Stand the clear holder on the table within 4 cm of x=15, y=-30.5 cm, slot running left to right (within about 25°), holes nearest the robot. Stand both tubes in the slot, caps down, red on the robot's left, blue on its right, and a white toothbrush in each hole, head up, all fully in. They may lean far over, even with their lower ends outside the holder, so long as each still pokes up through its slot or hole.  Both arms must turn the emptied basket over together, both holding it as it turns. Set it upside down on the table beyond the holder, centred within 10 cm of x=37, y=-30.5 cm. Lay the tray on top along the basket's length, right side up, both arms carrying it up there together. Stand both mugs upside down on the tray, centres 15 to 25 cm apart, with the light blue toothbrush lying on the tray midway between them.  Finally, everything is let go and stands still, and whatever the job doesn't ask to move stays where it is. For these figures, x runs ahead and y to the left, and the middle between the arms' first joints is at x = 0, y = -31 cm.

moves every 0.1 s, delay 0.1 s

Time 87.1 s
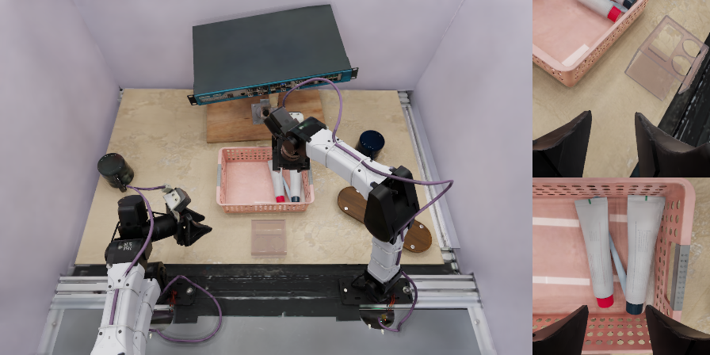C561 R522711374499591541600500502052 L463710331582533547556475421042

hold
hold
hold
R494508504496498500500
R488515509492496500500
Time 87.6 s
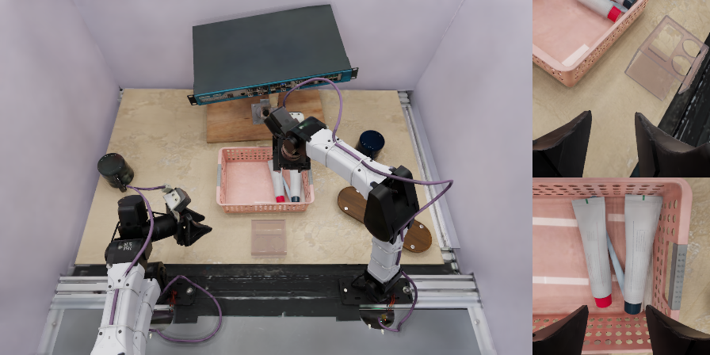C561 R522711374500592540600499502052 L463710331582533547556475421042

R482525516487494500500
R478532517483492500500
R481530512483492501500
R487533505486492501500
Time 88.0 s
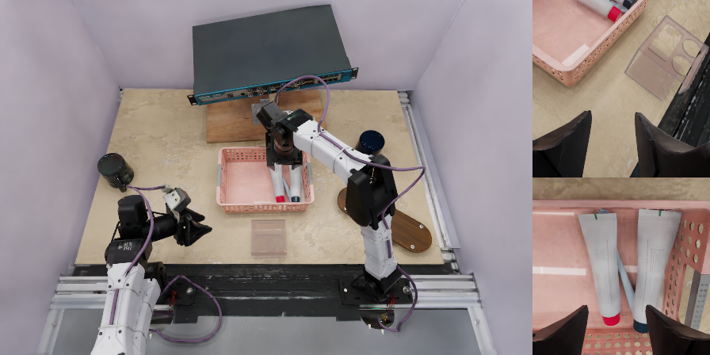C561 R517719382502595531600497504052 L463710331582533547556475421042

R493535498489494502500
R496530497493495503500
R495530500496496503500
R495534502497496503500
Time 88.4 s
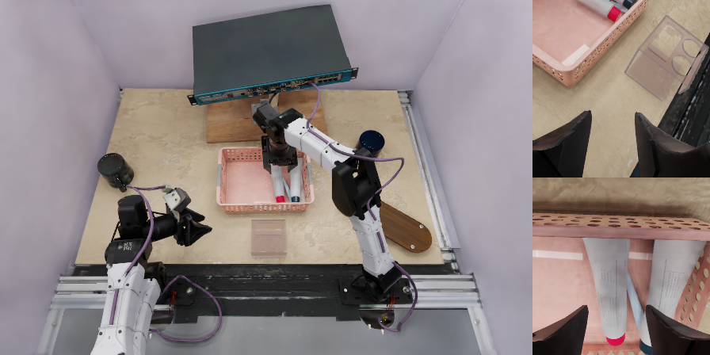C561 R516728383502597523600496507052 L463710331582533547556475421042

R495536504497496503500
R495537505497497503500
R496527503498497503500
R496516500498497503500
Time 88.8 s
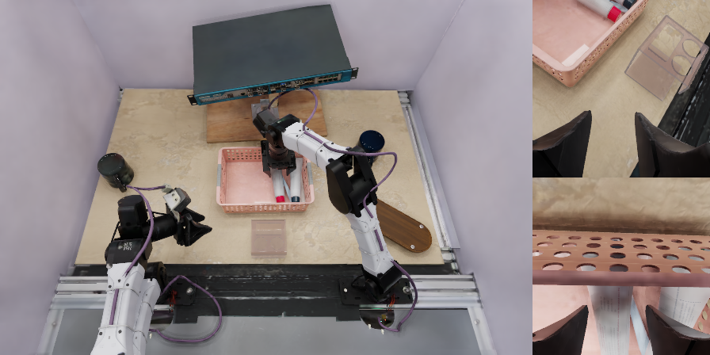C561 R515737385502598522600497508052 L463710331582533547556475421042

R496509497498497503500
R496506496498497503500
R496506495498497503500
R497506495498497502500
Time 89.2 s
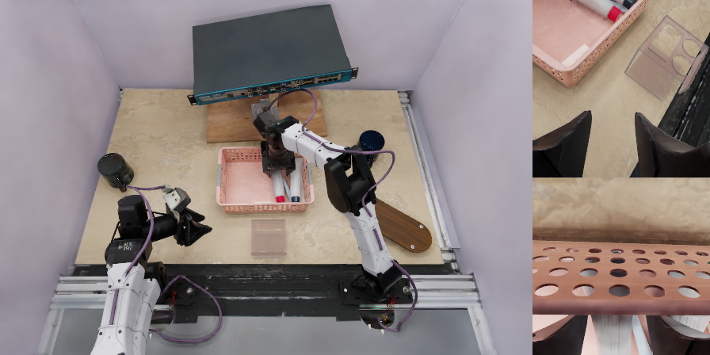C561 R515739386501597522600497508052 L463710331582533547556475421042

R498505495498497502469
R498502497499498501469
R499500498499499501478
R500500498499500500491
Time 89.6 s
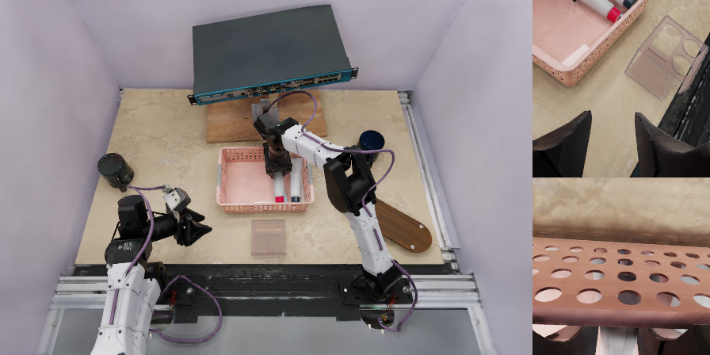C561 R514741385499598521600499510029 L463710331582533547556475421042

R500499498499500500492
R501500499500500500492
hold
hold
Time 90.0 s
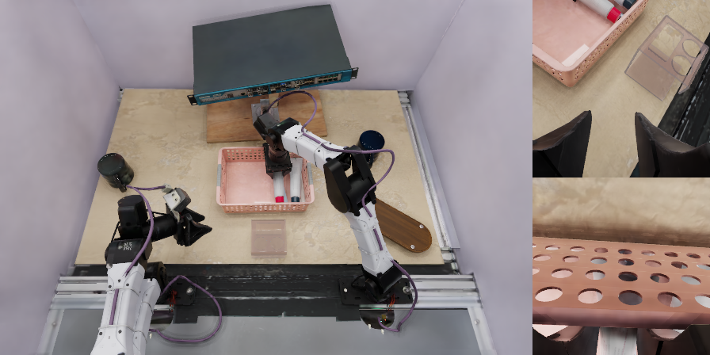C561 R514741385499598521599499510028 L463710331582533547556475421042

hold
hold
R499487499
R498476500
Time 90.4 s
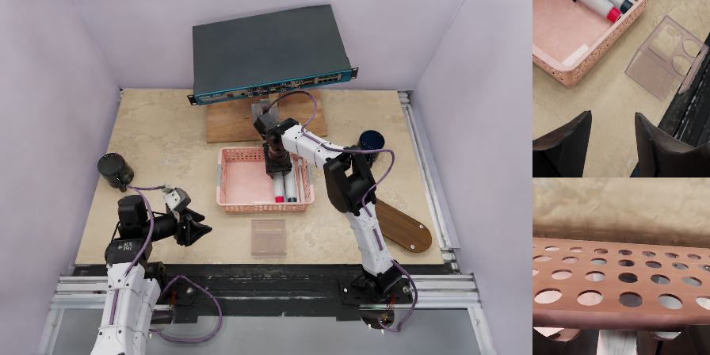C561 R514741385499598521599499510028 L463710331582533547556475421042

R498456498506500500490
R496436499513500502490
R496418500522500503490
R497426502520501503504
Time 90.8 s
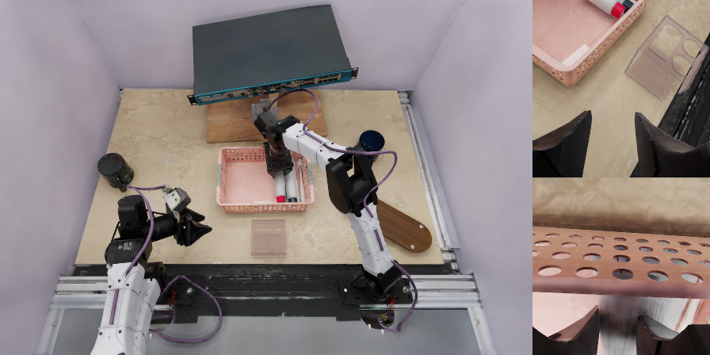C561 R515735384499598522599499510027 L463710331582533547556475421042

R496424501523501503500
R498434499524499504500
R502437494526498504500
R501436490528494508500
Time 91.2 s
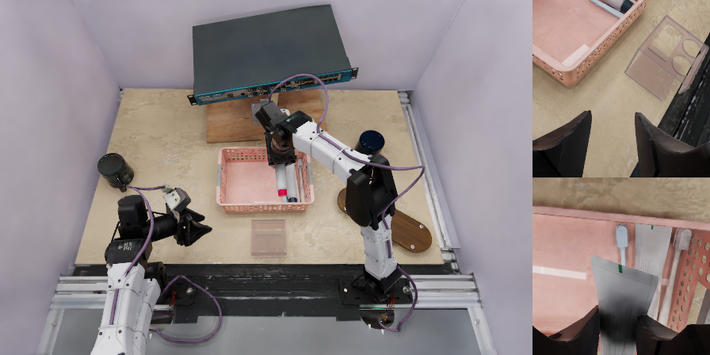C561 R515717382495592538599500513027 L463710331582533547556475421042

R498432493530491512500
R495436494531489514500
R494441493531488514500
R490446488531488514500
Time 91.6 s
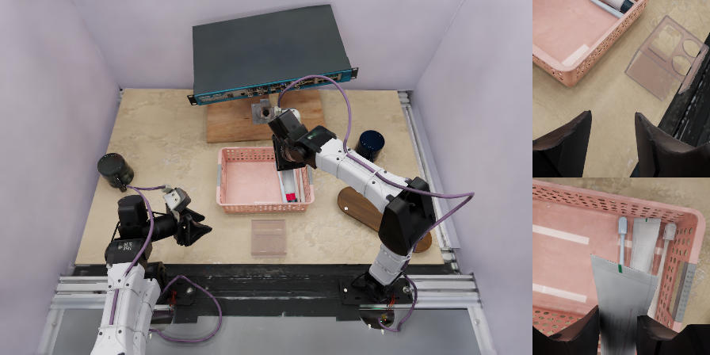C561 R518703374484582554597505522027 L463710331582533547556475421042

R487448484531487514500
R484448480531487515500
R483448478531488516500
R485455489525492514500
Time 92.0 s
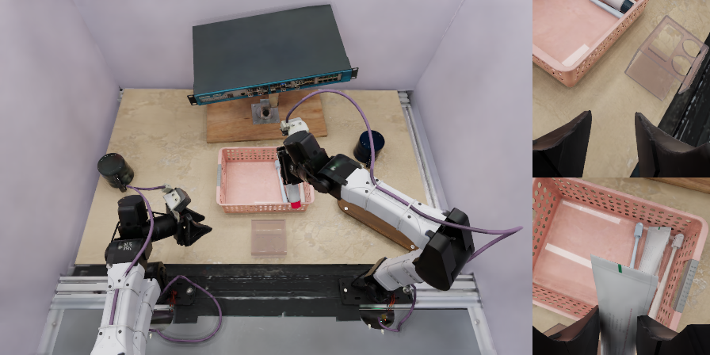C561 R518696364467568566592507538027 L463710331582533547556475421042

R484457487524493514500
R484458484524493515500
R486464484521494513500
R483461479522493515500
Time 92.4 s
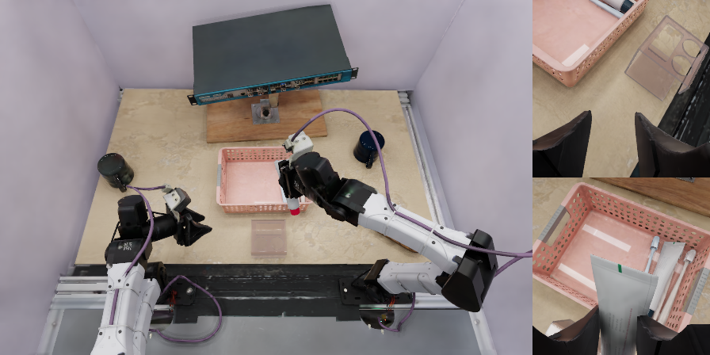C561 R516692355454554571586507550027 L463710331582533547556475421042

R480457480525494517500
R482463485521496515500
R477465483521495516500
R472463485522495518500
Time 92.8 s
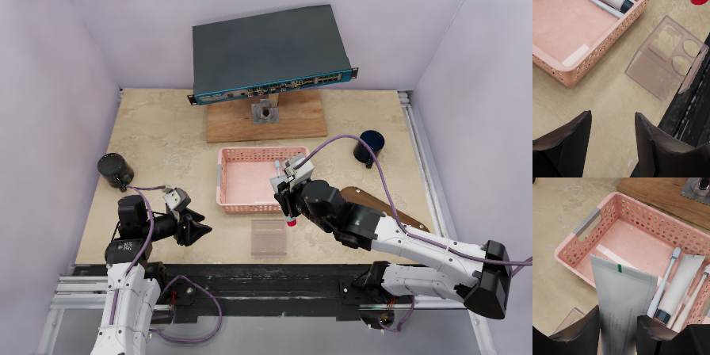C561 R512690345442540571579505561027 L463710331582533547556475421042

R475466490520497517500
R471473489518496517500
R472473497516499518500
R471477498515499517500
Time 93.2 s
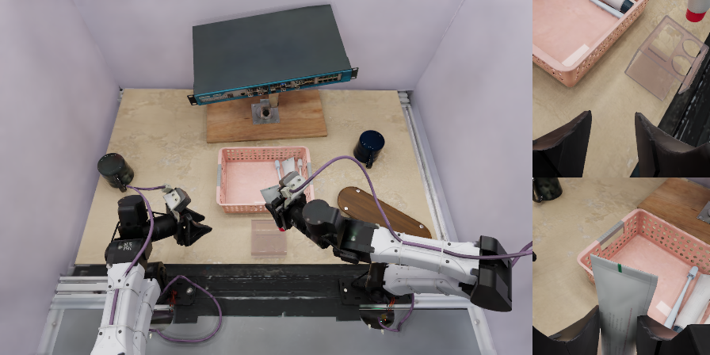C561 R506691339434527570573500568027 L463710331582533547556475421042

R472481496513498515500
R478476498511499515500
R484474501510501516500
R488475502508502515500
